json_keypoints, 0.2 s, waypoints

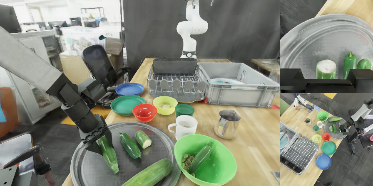R 269 63 33, 31 2 -95, 95 5 31, 32. Camera 242 -279 405, 37 81 -46, 90 -43 -5
{"arm": {"points": [231.6, 60.8, 147.2, 244.6, 61.7, 25.2, 293.6, 64.3, 41.3]}}

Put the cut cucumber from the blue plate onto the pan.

{"arm": {"points": [231.4, 60.7, 147.2, 233.7, 61.1, 21.5, 304.5, 64.9, 45.0]}}
